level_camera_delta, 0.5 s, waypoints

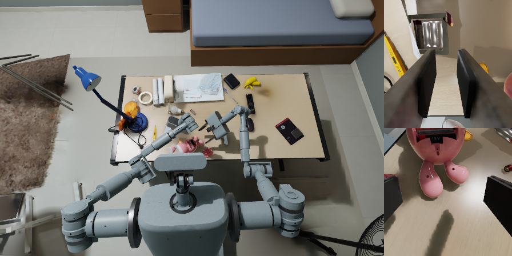R 83 1326 467, -60 76 -25, -46 -7 89, 88. L -105 1311 491, -25 97 9, 91 26 -32, 21. Camera 1402, 0 93 37, 100 0 0

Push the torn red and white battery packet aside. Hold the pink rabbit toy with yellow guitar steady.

R482531493500500500499 L490526523499499496479
